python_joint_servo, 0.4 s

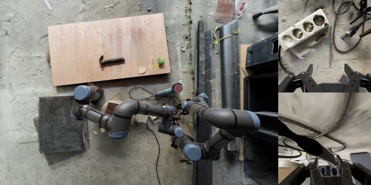R joints -66 -135 -129 -51 124 29, 229 -354 26, -76 28 -58, -35 -94 -1, 53. L joints -164 -149 -65 -57 90 -105, 83 -320 77, 0 1 -100, 50 -87 -1, 87. Camera 181 68 1331, 3 2 -100, 47 -88 -1
right.servo_j([-1.155, -2.356, -2.248, -0.894, 2.172, 0.506])
right.gripper.move(0.053)
left.servo_j([-2.871, -2.597, -1.127, -0.996, 1.570, -1.824])
left.gripper.move(0.087)

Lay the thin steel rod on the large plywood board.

right.servo_j([-1.208, -1.980, -2.241, -1.088, 2.029, 0.571])
left.servo_j([-2.856, -2.689, -1.076, -0.954, 1.571, -1.781])
left.gripper.move(0.046)
